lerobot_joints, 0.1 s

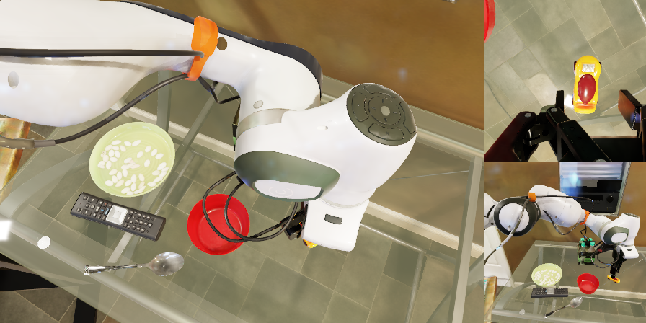R joints 10 60 -21 -60 18 117 55, 776 -33 55, -1 -2 -100, 90 44 -1, 59. Camera 639 -186 633, 3 45 -89, 100 -7 0
{"j1.pos": 9.8, "j2.pos": 60.2, "j3.pos": -20.5, "j4.pos": -59.8, "j5.pos": 18.0, "j6.pos": 117.2, "j7.pos": 54.6, "grip.pos": 67}

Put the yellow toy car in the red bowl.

{"j1.pos": 10.0, "j2.pos": 61.6, "j3.pos": -20.6, "j4.pos": -61.0, "j5.pos": 18.4, "j6.pos": 120.4, "j7.pos": 55.9, "grip.pos": 67}
